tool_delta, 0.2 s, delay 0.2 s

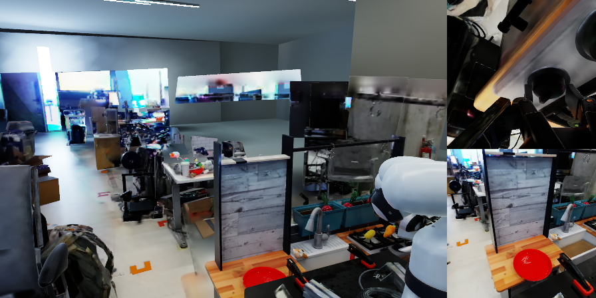R 908 731 1206, 29 87 39, -83 2 56, 42. Camera 763, 0 22 98, 100 0 0

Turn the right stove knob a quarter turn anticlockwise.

R501500501499500500509
